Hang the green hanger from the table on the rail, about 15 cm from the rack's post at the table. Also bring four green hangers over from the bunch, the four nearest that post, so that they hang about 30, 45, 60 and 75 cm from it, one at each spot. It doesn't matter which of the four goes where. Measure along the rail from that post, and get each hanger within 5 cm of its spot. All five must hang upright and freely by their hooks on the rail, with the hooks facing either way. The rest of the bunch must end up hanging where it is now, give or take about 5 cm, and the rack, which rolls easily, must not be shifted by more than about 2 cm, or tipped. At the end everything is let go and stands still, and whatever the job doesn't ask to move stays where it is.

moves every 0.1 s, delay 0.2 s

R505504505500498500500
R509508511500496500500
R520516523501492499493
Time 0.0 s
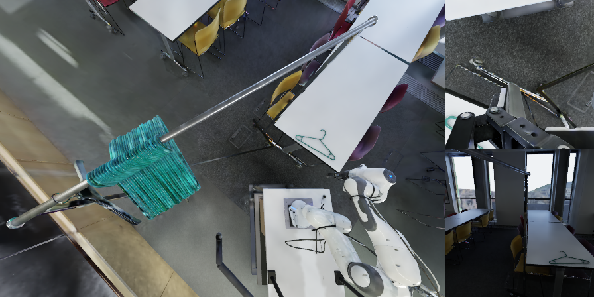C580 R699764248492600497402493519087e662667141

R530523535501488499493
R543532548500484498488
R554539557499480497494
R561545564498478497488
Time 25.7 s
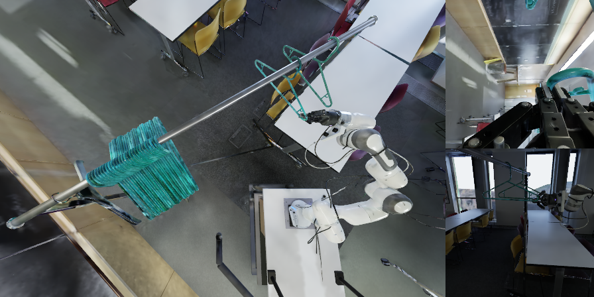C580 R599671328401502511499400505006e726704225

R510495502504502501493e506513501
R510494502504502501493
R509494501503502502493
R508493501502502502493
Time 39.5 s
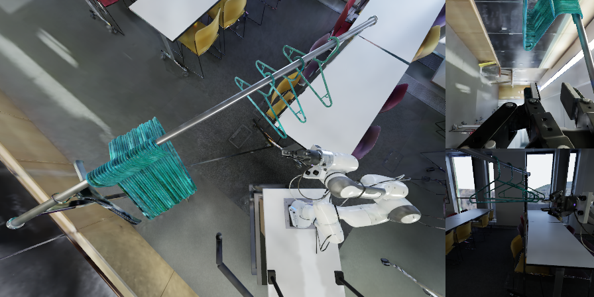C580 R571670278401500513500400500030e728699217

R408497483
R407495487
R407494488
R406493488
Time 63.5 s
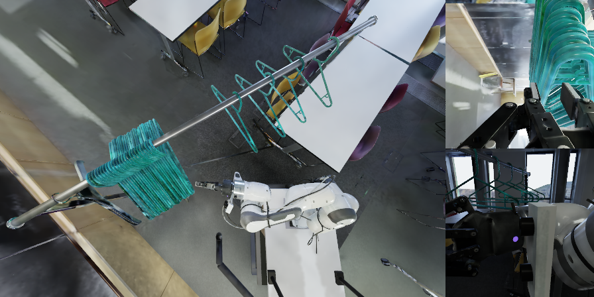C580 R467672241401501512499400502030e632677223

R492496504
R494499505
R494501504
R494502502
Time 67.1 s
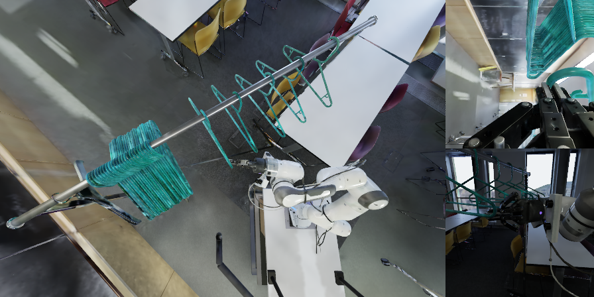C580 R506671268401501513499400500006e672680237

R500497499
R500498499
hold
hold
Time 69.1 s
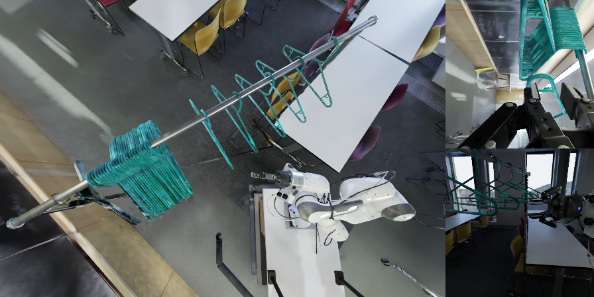C580 R533667251401499512501400499030e698678226

R505508498
R503506500
R502505501
R502505501
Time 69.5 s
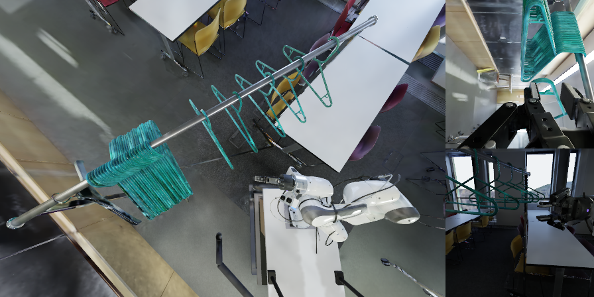C580 R536668248401499512501400499030e702679223

R502504500
R501503500
hold
hold
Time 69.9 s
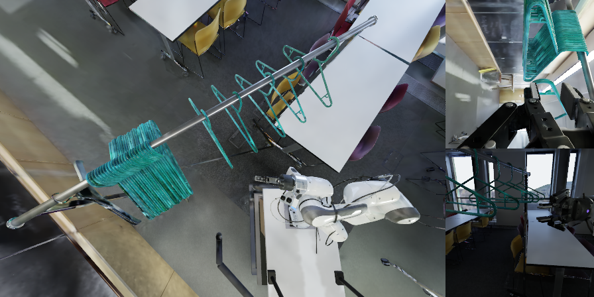C580 R537669248401500512500400501030e702679223

hold
hold
hold
hold
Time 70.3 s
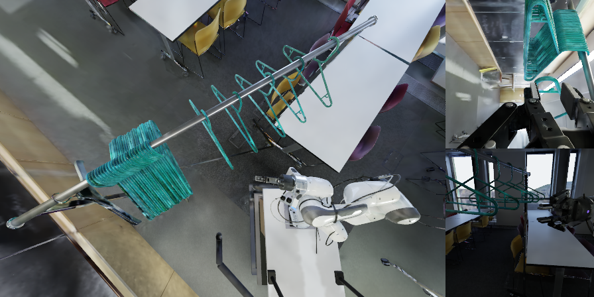C580 R537670248401500513500400501030e702679223

hold
hold
hold
hold
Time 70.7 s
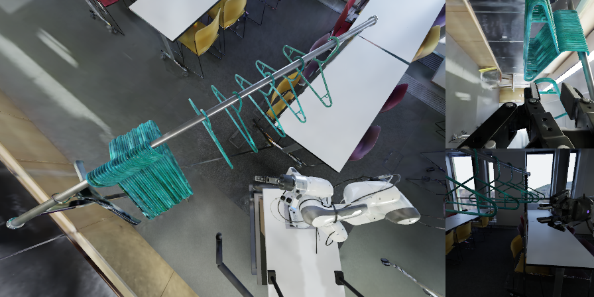C580 R537670248401500513500400501030e702679223

hold
hold
hold
hold
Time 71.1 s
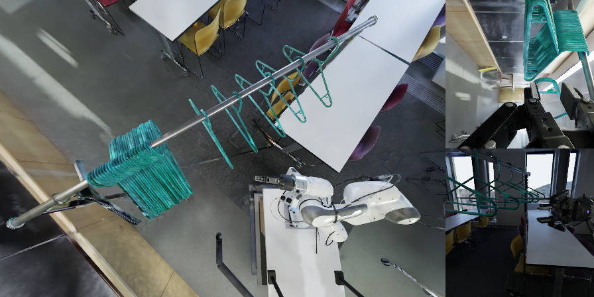C580 R537670248401500513500400501030e702679223

hold
hold
hold
hold
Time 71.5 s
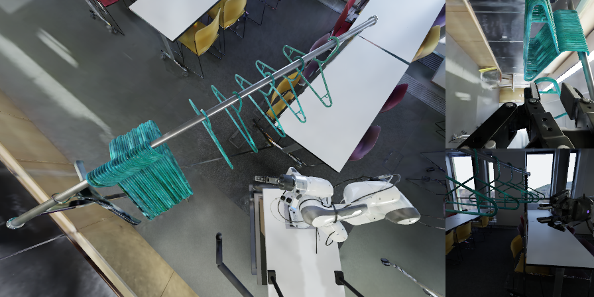C580 R537670248401500513500400501030e702679223

hold
hold
hold
hold
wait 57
done
